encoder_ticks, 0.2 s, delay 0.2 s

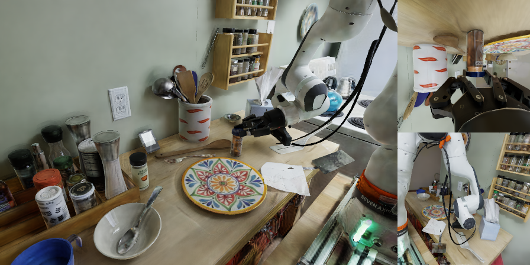R joints -26 12 -6 -149 86 104 -161, 441 -4 103, 51 81 -30, -84 54 3, 50. Camera 24 616 467, 64 -62 -46, -69 -73 3
1751,2182,1982,351,3023,3233,219,50

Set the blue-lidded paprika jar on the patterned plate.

1759,2177,1978,339,3039,3234,207,10
